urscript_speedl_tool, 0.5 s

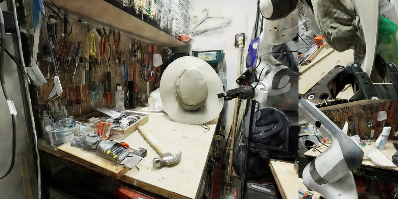R 362 141 814, -99 15 -3, 5 49 87, 31. Camera 268, 0 18 98, 100 1 0

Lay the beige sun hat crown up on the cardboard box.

speedl(in_tool([0.001, 0.000, 0.000, 0.01, 0.00, 0.00]), a=5)
rq_move(254)
